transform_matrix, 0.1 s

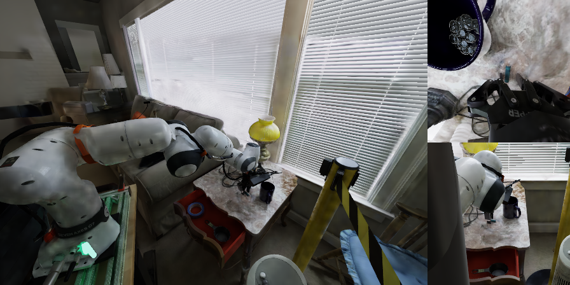R 726 131 20, -2 2 -100, -99 -14 2, 43. Camera 254 -460 744, 35 82 -45, 92 -39 0
matrix: 0.136 -0.990 -0.023 0.726 -0.991 -0.136 0.016 0.131 -0.019 0.021 -1.000 0.020; gripper: 0.043

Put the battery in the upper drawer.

matrix: 0.144 -0.990 -0.004 0.731 -0.990 -0.144 -0.002 0.131 0.001 0.004 -1.000 0.016
